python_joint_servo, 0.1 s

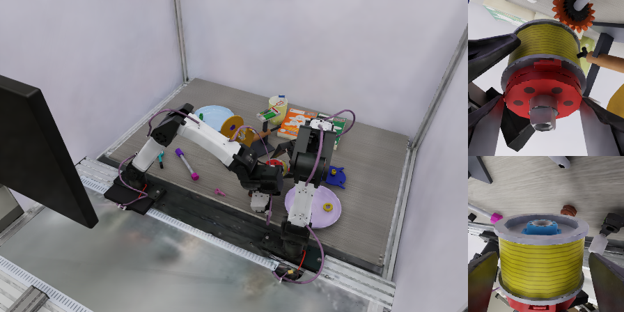R joints 8 88 59 -53 -31 43, 237 -159 118, 4 53 -85, -52 -71 -47, 76. L joints -84 125 99 -46 -47 88, 196 -144 134, 75 -13 -65, -12 94 -33, 60. Camera -623 -412 1006, 65 33 -69, 45 -89 0
right.servo_j([0.138, 1.534, 1.031, -0.932, -0.547, 0.749])
right.gripper.move(0.076)
left.servo_j([-1.467, 2.188, 1.726, -0.800, -0.825, 1.537])
left.gripper.move(0.060)

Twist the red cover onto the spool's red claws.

right.servo_j([0.146, 1.538, 1.024, -0.917, -0.546, 0.758])
right.gripper.move(0.081)
left.gripper.move(0.018)
